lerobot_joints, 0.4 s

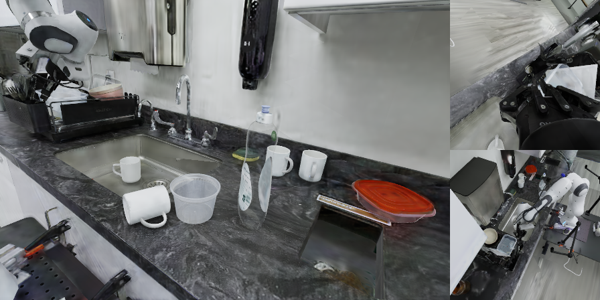R joints 26 10 23 -121 58 140 39, 364 540 336, -19 66 -72, 64 64 42, 14. Camera 17 -460 490, 80 49 -36, 54 -84 8
{"j1.pos": 25.5, "j2.pos": 10.2, "j3.pos": 22.5, "j4.pos": -120.5, "j5.pos": 57.8, "j6.pos": 140.2, "j7.pos": 39.2, "grip.pos": 17}

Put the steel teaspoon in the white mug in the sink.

{"j1.pos": 25.4, "j2.pos": 10.4, "j3.pos": 22.6, "j4.pos": -120.4, "j5.pos": 58.3, "j6.pos": 140.1, "j7.pos": 38.1, "grip.pos": 0}
